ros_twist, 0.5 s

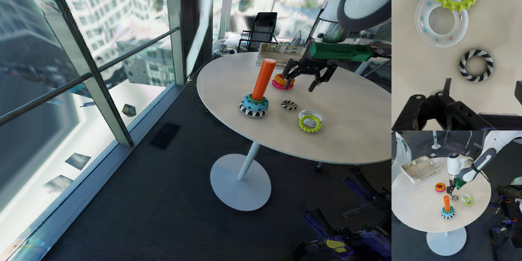R 585 -147 79, 0 0 -100, 70 72 0, 82. Camera 356 454 378, 59 -37 -72, -52 -85 1

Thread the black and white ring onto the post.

twist: {linear: {x: 0.001, y: 0.001, z: -0.099}, angular: {x: 0.00, y: 0.00, z: 0.00}}
gripper: {position: 0.082}
